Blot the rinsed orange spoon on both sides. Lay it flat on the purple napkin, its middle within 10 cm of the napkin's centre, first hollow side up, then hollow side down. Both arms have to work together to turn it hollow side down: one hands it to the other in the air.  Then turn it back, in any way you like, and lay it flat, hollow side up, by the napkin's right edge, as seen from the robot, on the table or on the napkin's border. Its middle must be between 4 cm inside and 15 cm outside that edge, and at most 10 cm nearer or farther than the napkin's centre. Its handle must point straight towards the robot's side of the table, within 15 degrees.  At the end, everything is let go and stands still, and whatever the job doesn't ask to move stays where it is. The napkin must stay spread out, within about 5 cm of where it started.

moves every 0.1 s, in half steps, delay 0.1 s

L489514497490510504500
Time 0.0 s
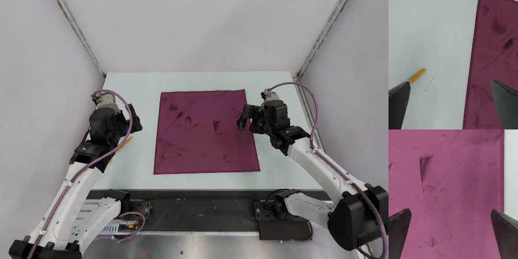C559 R552674362480560578596528503089 L431658355490545589597485519090

L479526495478520509500
L469536490468530513500
L471538489464536514500
L479530489467544514494
L482522489468548513494
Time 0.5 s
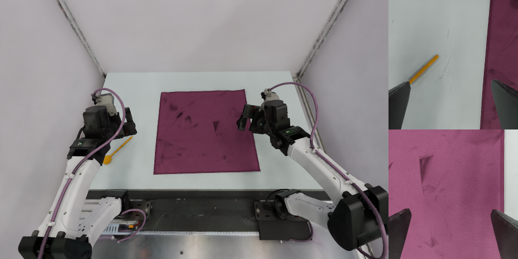C559 R552674362480560578596528503089 L424667354495562578599494511089

L481522488470548514492
L478522488471548513500
L476528486470548514494
L474530486468548513500
L472532488468548513494
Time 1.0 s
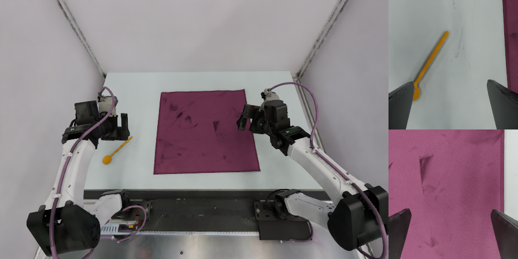C559 R552674362480560578596528503089 L418676351506579561599501488079

L469532488468546513500
L467536485468546513494
L465538483468544513500
L461542484470544512494
L460546483470544512500
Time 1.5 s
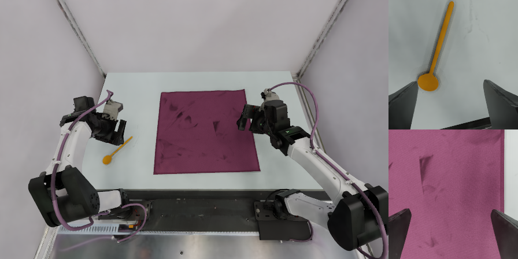C559 R552674362480560578596528503089 L411686349512591538593502464072

L458548484470540512500
L459546486474536513500
L462538489478530512500
L469520493487522509500
L473516495490516507500
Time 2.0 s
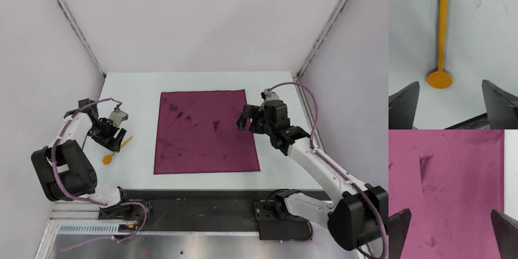C559 R552674362480560578596528503089 L406697346514597519584499446069

L479512498494512505500
L482514498494508505500
L483514499496506504500
L485514498496506504500
L486516497494504503500
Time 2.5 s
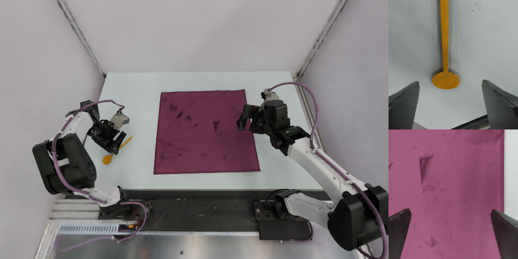C559 R552674362480560578596528503089 L404700346512598515581499441069

L486518494494504503500
L488520492494504503500
L489514491
L493510490
L493506490
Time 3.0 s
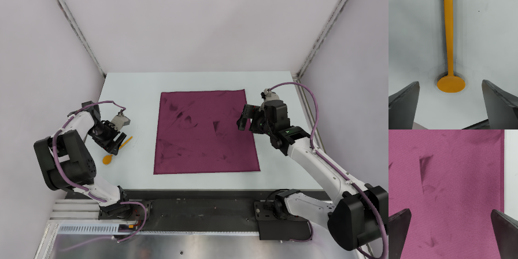C559 R552674362480560578596528503089 L402702346511598514579500439069

L495504488
L495504488
L495504488
L498504489
L499504490
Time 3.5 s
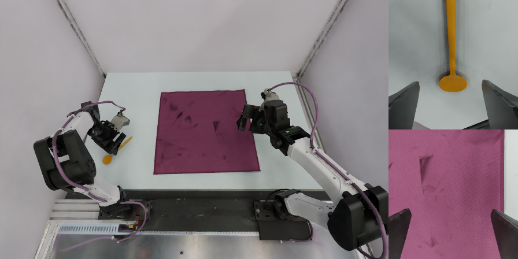C559 R552674362480560578596528503089 L401703346510598514579500439069

L503502492
L502502493
L503500494
hold
L504516502499500499460
L507528504499500499460
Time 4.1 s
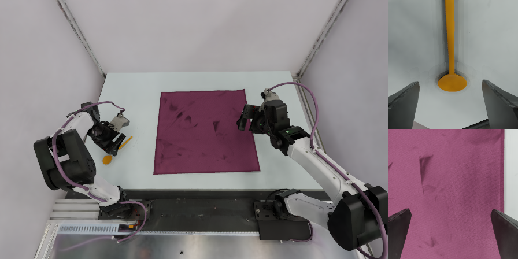C559 R552674362480560578596528503089 L402703346511599513579499439058

L510536507499500499468
L508532514503500500495
L506518521507500502500
L502512523508500503500
L502512520508500503500
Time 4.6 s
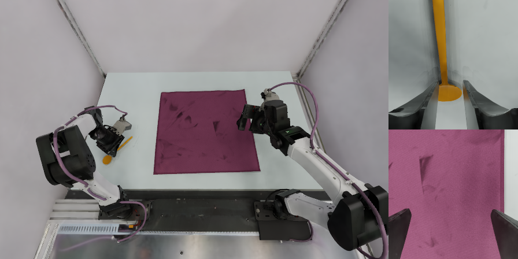C559 R552674362480560578596528503089 L402709344512599509579496439027

L504516519507500502500
L505520517
L504518519
L504514519507500502500
L505506517507500502500
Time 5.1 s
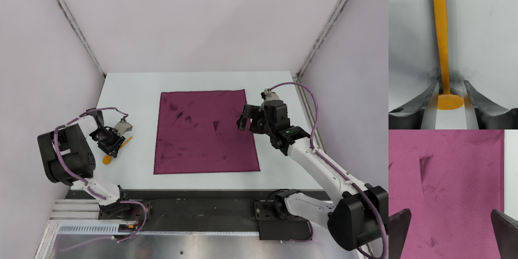C559 R552674362480560578596528503089 L402713344512599509579496439027

L505502517507500502500
L505500517
L505498517
L505498514
L505498514
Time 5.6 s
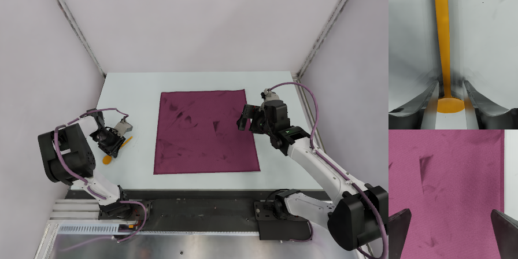C559 R552674362480560578596528503089 L402713345511599510579497439027

L504498513
L504498510
L503498506
hold
hold
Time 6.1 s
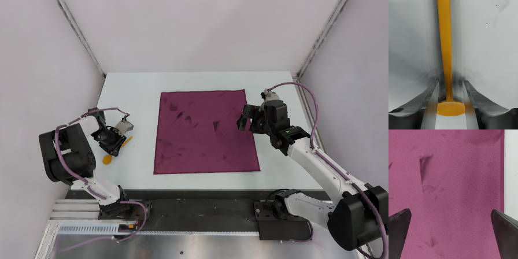C559 R552674362480560578596528503089 L403713346511599512579499439027

hold
hold
L499498501500500500495
L499498501500500500495
L500498500500500500494
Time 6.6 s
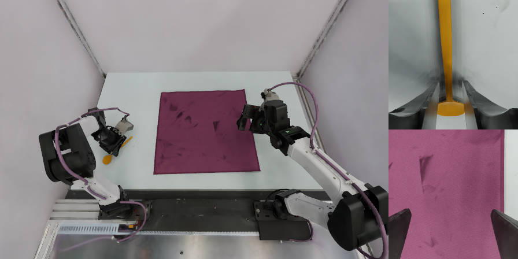C559 R552674362480560578596528503089 L403713346511599512579499439023

L499500501500500500494
L499500501500500500495
L499498501500500500494
L500498500500500500494
L500498500500500500494
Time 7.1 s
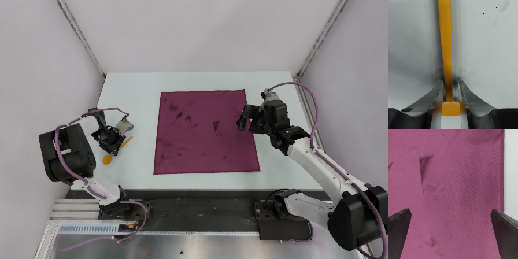C559 R552674362480560578596528503089 L403713346511599512579499439014

L499498501500500500495
L499500501500500500495
L500498500500500500495
L500498500500500500495
L499498501500500500495
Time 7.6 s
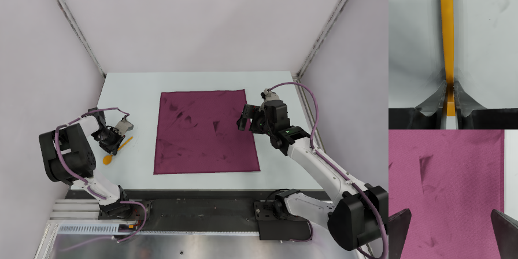C559 R552674362480560578596528503089 L403713346511599512579499439006

L499500501500500500495
L499500501500500500495
L507482504500502500507
L515466505
L536452513500508500500
L558444512500512500500
L576444514501516501500
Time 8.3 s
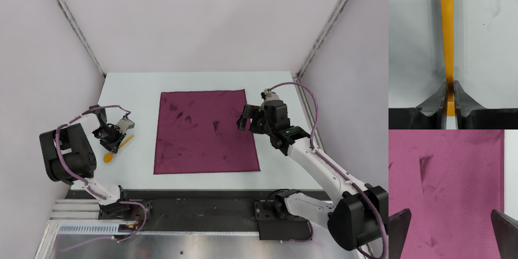C559 R552674362480560578596528503089 L407709348512599511577498436006

L583448513501516501500
L572460510501512501500
L572468510501514501500
L572472512501516501500
L580470516501518501500
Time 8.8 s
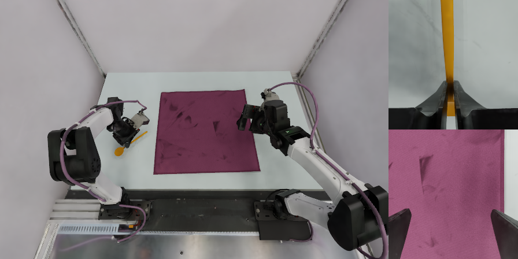C559 R552674362480560578596528503089 L423703352513599509567498426006

L557476515501514501500
L556484513501514501500
L559492511499516501500
L576494514497522503500
L563496512497518503500
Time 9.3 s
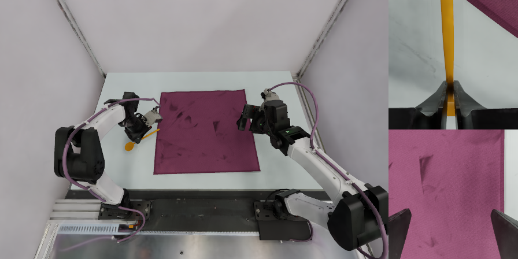C559 R552674362480560578596528503089 L437700355515599508556499417006

L563498512499518501500
L562500514499520501500
L574498518500524503500
L562500514500520503500
L563500512500522503500
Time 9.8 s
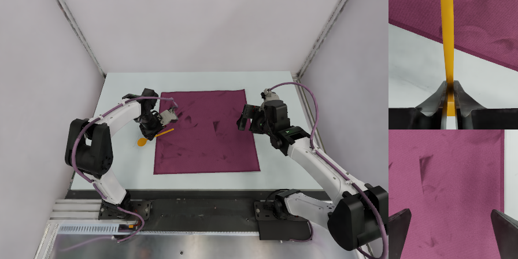C559 R552674362480560578596528503089 L452699359516599506541499409006

L562502514500522503500
L576504523500526503500
L562504516500522503500
L563506512499522501500
L562508514499524501500
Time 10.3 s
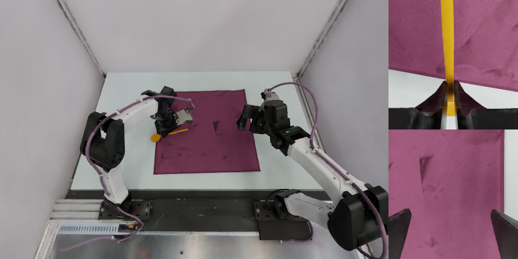C559 R552674362480560578596528503089 L465700361516599504529499404006

L576508520501528501500
L560510515501524501500
L566512509499526501500
L565512514499524501500
L570514520500524500500
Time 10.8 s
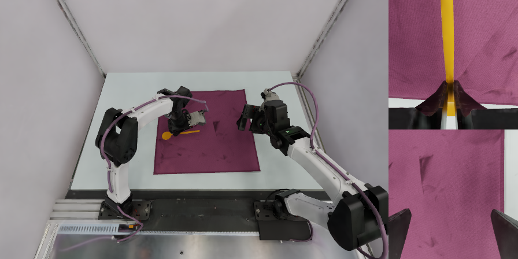C559 R552674362480560578596528503089 L478701365516599501516499401006

L574522518500524500500
L580528510499526501500
L559520508499520501500
L548526507499516501500
L539528507499512501500
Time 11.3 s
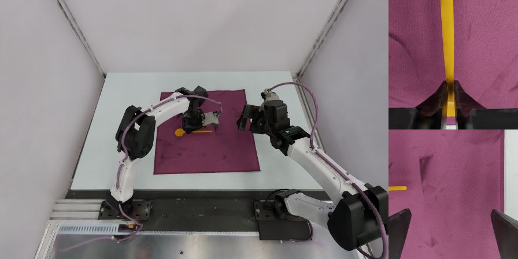C559 R552674362480560578596528503089 L492706368516599500504499400006

L535532508500508500500
L525536507500506500500
L514526501
L513514502
L510508505
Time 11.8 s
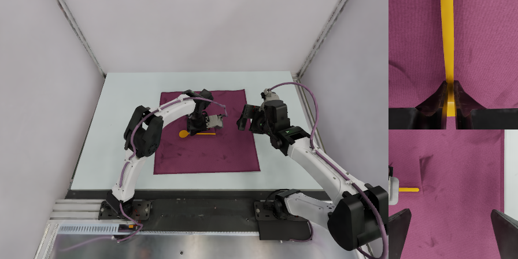C559 R552674362480560578596528503089 L495710369515599498502498400006

L508506503
L508508503
L507508502
R484506504499484493500 L507506502501504499526
R469512505496470487500 L503506500500502500526
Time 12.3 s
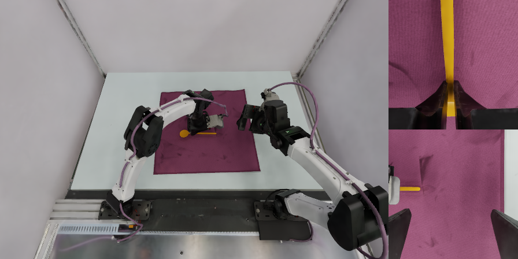C559 R552675362480560577596528503089 L496710369516599500502499400011

R456516508495456480495 L500506497499502501521
R444510511497446479495 L499504499
R436496513502442479494 L493476501496498496500
R434492515502440479494 L490448504495494491500
R437494512502442479495 L476422512491486484500
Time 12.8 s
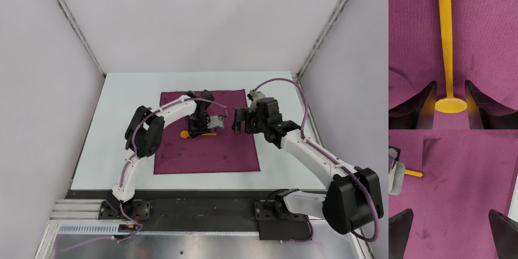C559 R545681363469568566595517527082 L497711369516599499501498400032

R442498511501444480494 L464402520488478476500
R453496505502454485494 L455404522488476476500
R450498505502452485494 L442398526486470470500
R443500506501448483494 L444390525484468465500
R452496507502458487494 L466404513488476470500
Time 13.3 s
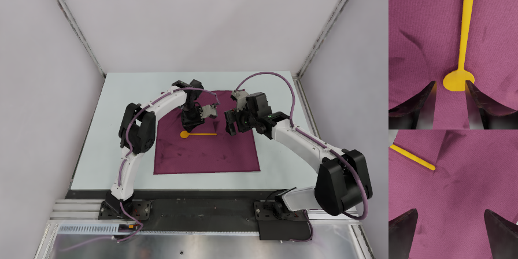C559 R537684364460574554585509552073 L489702375528596493513489401032

R449500507501456486494 L463408513486472467500
R449504504501454483494 L460412510483470464500
R436506508498446480494 L453410514480464458500
R430512507498442480494 L444408522480460455500
R432516503497440479494 L445410524480458455496
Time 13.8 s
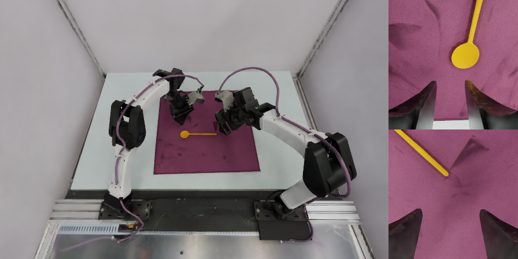C559 R527687366455579541569502572063 L479695380545589490527476407032

R435518500497440479494 L454410518479460454500
R432518500495438477494 L464414514478462452495
R429522500494438479494 L466420513478462452500
R428528499494438479494 L463430513475462452500
R429532495492440477494 L461438514472460452500
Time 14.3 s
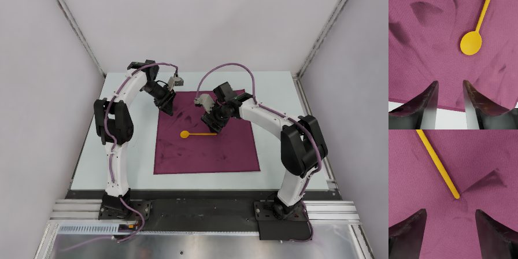C559 R515693369456586524541496591053 L469686386566575495541459418027

R432538492492444480494 L467442514473462454500
R438536492491448481494 L474450513475466458500
R449532490493456484494 L481458509477472461500
R468518489493468490494 L493466504483482470500
R476514486493476493494 L500472500488488478500
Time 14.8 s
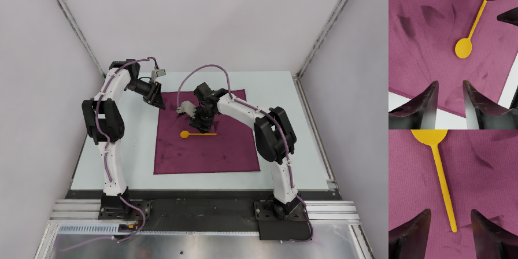C559 R504701371461592509515496599043 L462681389579561502545443431027

R481512488495480494494 L503478497489492485500
R479516492496482496494 L504480496492494488500
R479518489496484496494 L502482496492494488500
R481516488494486497494 L502482496493494490500
R479512492496486498494 L499484496495496491500
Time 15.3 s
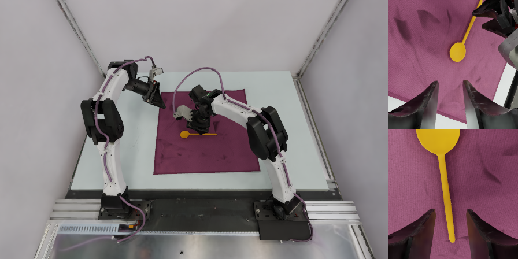C559 R502705370464593505507497600033 L463679389582557502544439434027

R479510495499488499494 L497488497495496494500
R480510494499488499495 L496492498
R482506492497488500500 L499494499
R483502494497490500500
R487496495497492500500
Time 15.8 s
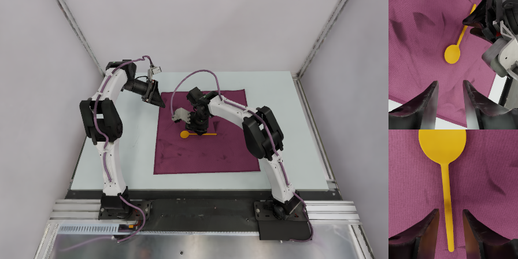C559 R500707370465594504503497600027 L463678389584555502544436436027

R489494494497494500500
R489494491497494500500
R490496490497494500500
R492498491
R495500491
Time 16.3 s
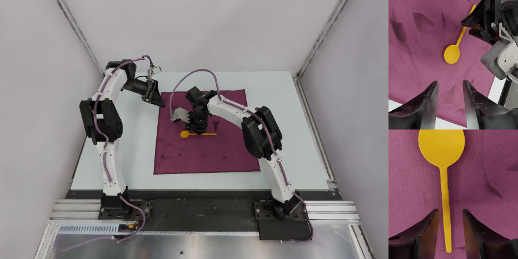C559 R499707370465594503501497600027 L463678389584555502544437436027

R496500496
hold
hold
hold
hold
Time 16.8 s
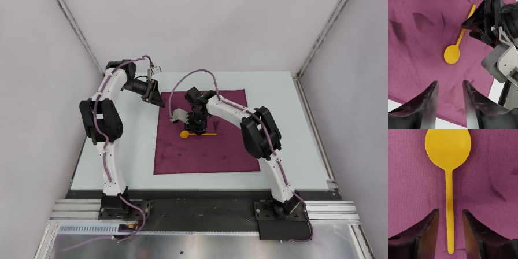C559 R499707369465594501500499600027 L463678389584555502544437436027

R500506500
R501512499499500499500
R503518497497498497500
R503522497494498497500
R503524497493498496500
R503516497
R504508499
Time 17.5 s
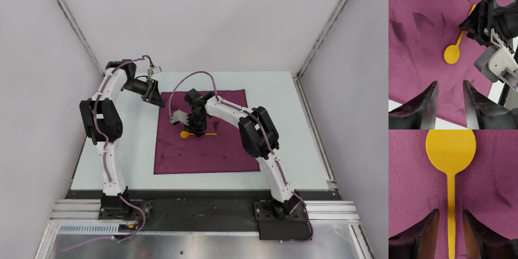C559 R499711369467594498499502600027 L463678389584555502544437436027

R504502499
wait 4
R503500500500500500495
R503500500500500500495
R503500500500500500494
R503500500500500500494
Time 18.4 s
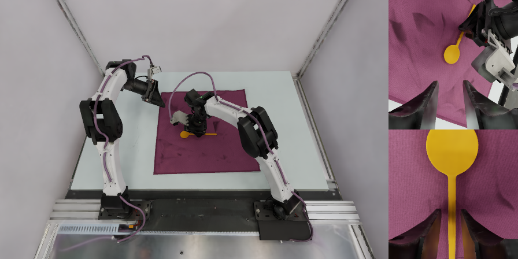C559 R499711369467594498499502600022 L463678389584555502544437436027

R503500500500500500494
R503500500500500500494
R501500499500500500494
R501500499500500500494
R501500499500500500495
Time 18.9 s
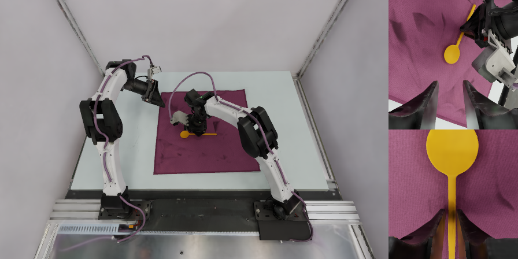C559 R499711369467594498498502600012 L463678389583555502544437436027

R501500499500500500495
R501500499500500500495
R501500499500500500495
R501500499500500500495
R501500499500500500495
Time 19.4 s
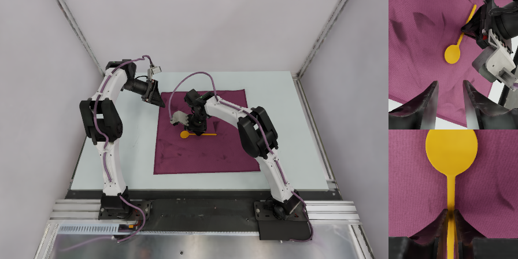C559 R499711369467594498498502600007 L463678389583555502544437436027

R501500499500500500507
R500478500497504506500
R500458500493508510500
R500442500484514521500
R500424506479522530500
R498414515477530540500
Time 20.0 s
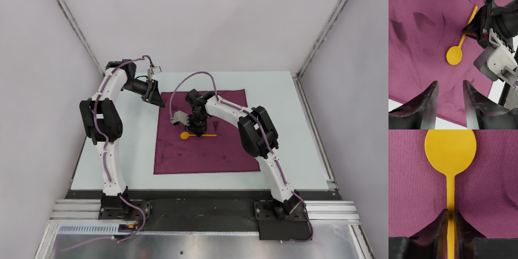C559 R500710367463593491501510600007 L463678389583555502544437436027

R494406520479532545500
R488406517478532547500
R484412512477530549500
R484426509476530547500
R487436509474530549500
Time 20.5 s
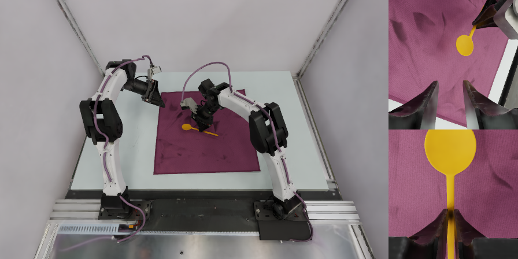C559 R502701370442580487516527595007 L463678389583555502544437436027

R487438512474530549500
R485434516476530550500
R482430522478530550500 L516502496496496487500
R484428523478530550500 L533502494491490476500
R485428525480530552500 L550504489487486463500
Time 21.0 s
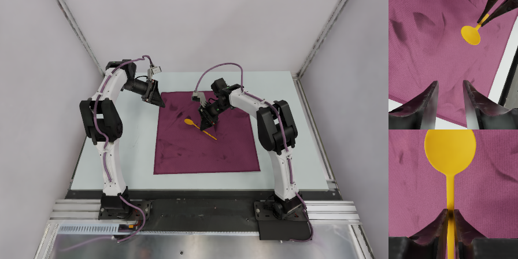C559 R503698370423563487525549583007 L463680389584554502544434438027

R486428526480528552500 L560492491486482453500
R488426528481528550500 L569474498495482447500
R488424531483528552500 L576462503498482445500
R489424532483528552500 L579458506499482443500
R490422534485528552500 L579456509499484441500
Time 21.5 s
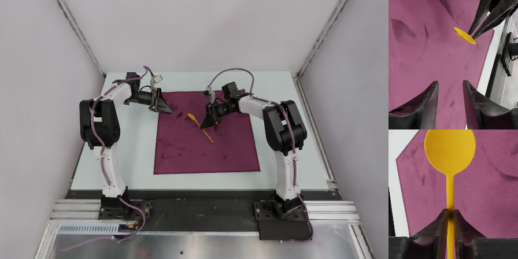C559 R503695371409541494527570567007 L473685384593535509535418455027

R492420538485528552500 L580456510499484441500
R492418538487528550500 L583456507498484439500
R493416539491526549500 L588456498499484441500
R494418538496522545500 L589454490498486442500
R496428534497518538500 L587460482498488445500
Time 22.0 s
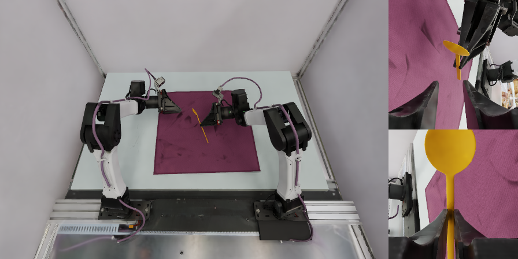C559 R503690373402519507520584550007 L483683387597516518522411461027

R499446528499514528500 L576472479496488449500
R501466524495514524500 L567484478493488457500
R503480521492514521500 L553486481494488464500
R505488523492516521500 L540480487500490470500
R506488524491518519500 L526476498504490477500
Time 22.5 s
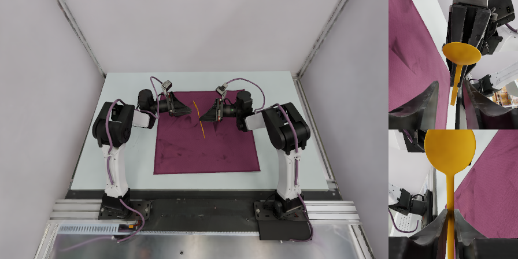C559 R503684374401506511510589545007 L495682384598499519505406466027

R506486527494518520500 L515484502503490483500
R507480531489524526500 L510496502503490489500
R509478536485530533500 L503504503502492493500
R509484533485528528500 L503508500502492496500
R509482530492522521500 L503510500500494497500
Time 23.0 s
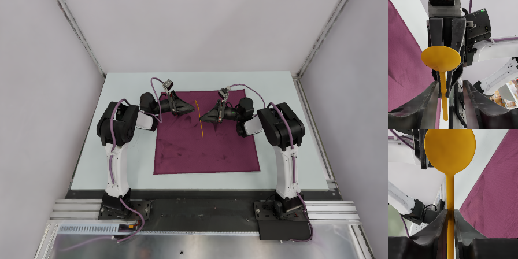C559 R503685375402497519503594535007 L496678385597492522501407464027

R507474529501518516500 L503512500500494497500
R506476527505514512500 L501514499
R505484526503514509500 L501514499
R506488524503512506500 L500512497
R505492523503512506500 L501506499
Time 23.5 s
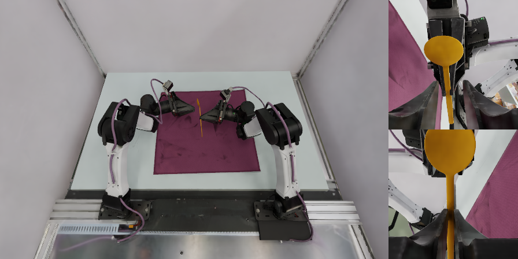C559 R503682377403492523500594534007 L496680385597492524501406465027

R505496517503508503500
R502500511
R500498506
R497496503
R497496500
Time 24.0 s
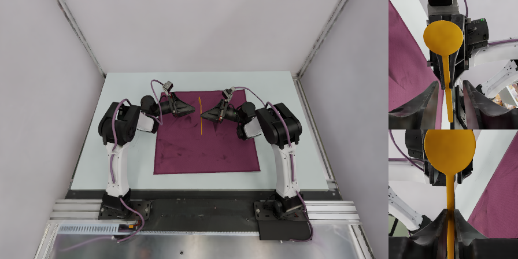C559 R504682379404491527501594534007 L497679385597491525500407464027

R497496500
R497496500
R497496500
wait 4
L511502503
L522502506
L531502510
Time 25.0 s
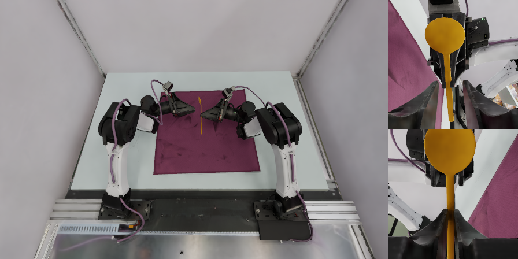C559 R504682379404490527500594535007 L497680384597491524500407464027

L532502514
L522498518
L515496519500498500500
L515494519
L518494519
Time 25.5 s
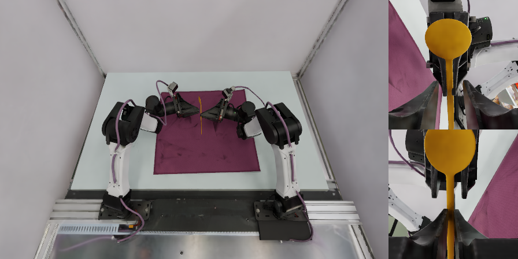C559 R504682379404490527500594535007 L502680384597492523500406467027

L522496515
L519496515
L514496515
L507496516
L504494516506496500500
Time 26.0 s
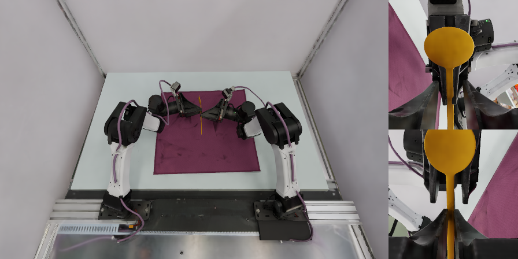C559 R504682379404491527501594535007 L505681384597492523500405468027

L502494514506496500500
L502494514506498500500
L502494511
L501498507
hold
